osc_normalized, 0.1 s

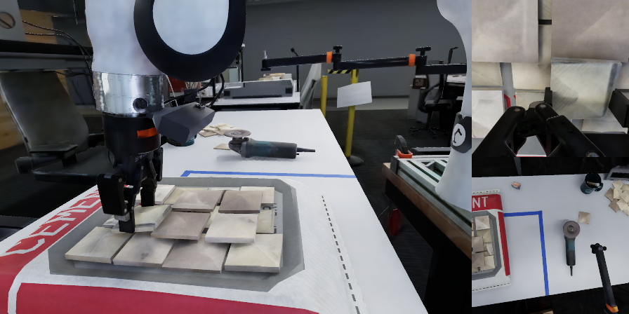R 551 156 99, 12 0 -99, -6 100 0, 63. Camera 307 488 310, 22 -92 -31, -97 -22 -6

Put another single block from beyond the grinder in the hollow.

[0.000, 0.000, 0.000, 0.000, 0.000, 0.000, -0.07]
